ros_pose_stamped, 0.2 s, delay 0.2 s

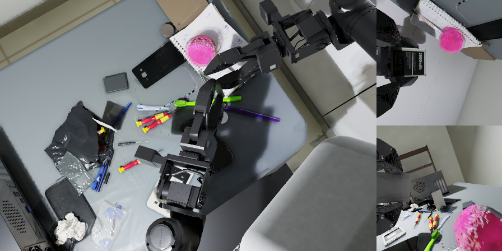R 400 -102 157, 14 98 -16, -36 -10 -93, 54. L 370 -99 171, 65 -75 -17, 36 10 93, 65. Camera 197 84 1040, 15 -10 -98, -53 -85 0
right_pose: {position: {x: 0.4000, y: -0.1016, z: 0.1566}, orientation: {x: -0.739, y: 0.185, z: 0.065, w: 0.645}}
right_gripper: {position: 0.0535}
left_pose: {position: {x: 0.3702, y: -0.0991, z: 0.1715}, orientation: {x: 0.659, y: 0.386, z: 0.118, w: 0.635}}
left_gripper: {position: 0.0651}

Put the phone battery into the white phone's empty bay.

right_pose: {position: {x: 0.4000, y: -0.1016, z: 0.1565}, orientation: {x: -0.739, y: 0.185, z: 0.065, w: 0.645}}
right_gripper: {position: 0.0354}
left_pose: {position: {x: 0.3696, y: -0.1000, z: 0.1691}, orientation: {x: 0.660, y: 0.383, z: 0.119, w: 0.636}}
left_gripper: {position: 0.0352}
